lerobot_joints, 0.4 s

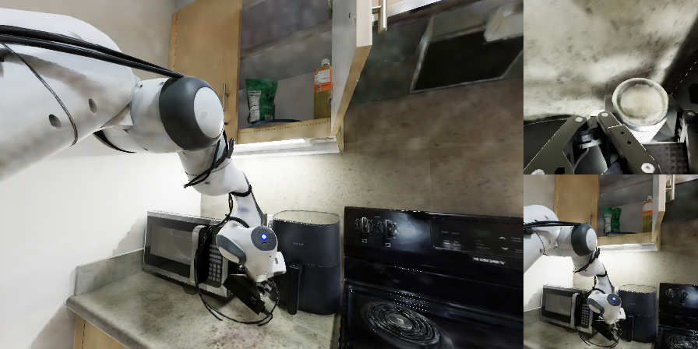R joints 1 43 2 -99 99 163 -82, 747 35 26, 60 34 -73, -1 91 42, 53. Camera 74 -257 399, 92 37 8, 37 -93 3
{"j1.pos": 0.6, "j2.pos": 43.0, "j3.pos": 2.3, "j4.pos": -99.2, "j5.pos": 99.2, "j6.pos": 162.7, "j7.pos": -82.1, "grip.pos": 60}

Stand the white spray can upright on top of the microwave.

{"j1.pos": 0.3, "j2.pos": 40.7, "j3.pos": 2.6, "j4.pos": -102.0, "j5.pos": 100.8, "j6.pos": 162.5, "j7.pos": -83.9, "grip.pos": 15}
